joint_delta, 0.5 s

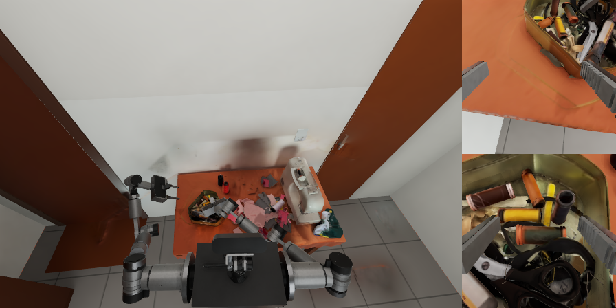R joints 147 -122 -132 -47 2 69 28, 475 148 74, 58 29 -76, 45 -89 1, 67. L joints -127 -74 83 -84 -56 111 64, 509 364 152, 17 -66 -73, -97 -25 0, 79. Camera -113 31 1274, 65 -2 -76, -1 -100 1

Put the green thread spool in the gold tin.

R483510499433495551498513 L500500500500500500500501
